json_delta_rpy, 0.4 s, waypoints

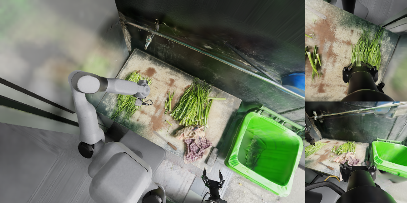R 299 -435 208, 75 33 -58, 41 -91 0, 88. L 409 246 74, 0 18 -98, -45 88 16, 19. Camera 203 -40 1308, 19 14 -97, 60 -80 0

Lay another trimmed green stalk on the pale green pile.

{"left": {"position": {"x": -6.5, "y": 51.1, "z": -5.2}, "rotation": {"roll": 3.5, "pitch": 0.4, "yaw": -4.2}, "grip": 0.14}}
